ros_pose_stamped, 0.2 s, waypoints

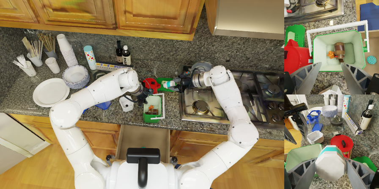R 550 -161 248, 24 78 -58, 95 -31 -1, 44. L 469 -23 193, 19 -39 -90, -97 8 -24, 37. Camera -104 6 1113, 55 1 -83, 3 -100 1
right_pose: {position: {x: 0.5500, y: -0.1609, z: 0.2476}, orientation: {x: -0.721, y: -0.521, z: -0.366, w: 0.275}}
right_gripper: {position: 0.0438}
left_pose: {position: {x: 0.4692, y: -0.0227, z: 0.1933}, orientation: {x: 0.642, y: -0.734, z: 0.215, w: 0.061}}
left_gripper: {position: 0.0373}

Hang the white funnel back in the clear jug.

right_pose: {position: {x: 0.5500, y: -0.1612, z: 0.2476}, orientation: {x: -0.720, y: -0.522, z: -0.366, w: 0.274}}
right_gripper: {position: 0.0000}
left_pose: {position: {x: 0.4662, y: 0.0132, z: 0.1823}, orientation: {x: 0.683, y: -0.693, z: 0.217, w: 0.077}}
left_gripper: {position: 0.0382}
